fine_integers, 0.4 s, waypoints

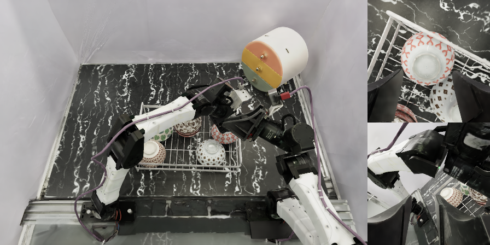R 194 -115 331, 49 85 18, 72 -27 -64, 35. L 311 -141 145, 25 -62 -75, -92 -39 1, 72. Camera -194 8 960, 52 2 -85, 0 -100 -2
19437,-11484,33126,-14670,-2532,-11362,3544,31084,-14050,14547,21811,-14312,8227,7158

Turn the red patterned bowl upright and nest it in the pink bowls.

19437,-11484,33126,-14797,-2431,-11294,3594,31613,-14556,14426,21709,-14362,8378,7114
